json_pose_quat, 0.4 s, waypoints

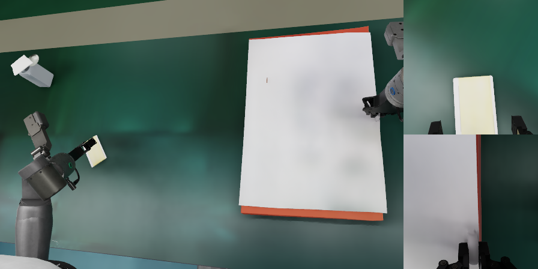R 447 -314 83, 7 14 -99, 4 -99 -14, 9. L 354 420 78, 47 33 -82, 58 -82 0, 66. Camera 153 -188 870, 28 31 -91, 10 -95 -29
{"right": {"position": [0.447, -0.314, 0.083], "rotation": [0.069, -0.997, -0.016, -0.035], "gripper": 0.009}, "left": {"position": [0.354, 0.420, 0.078], "rotation": [0.091, -0.909, -0.289, -0.285], "gripper": 0.066}}

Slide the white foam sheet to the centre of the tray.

{"right": {"position": [0.448, -0.319, 0.108], "rotation": [0.069, -0.997, -0.016, -0.036], "gripper": 0.040}, "left": {"position": [0.354, 0.420, 0.079], "rotation": [0.094, -0.909, -0.288, -0.286]}}
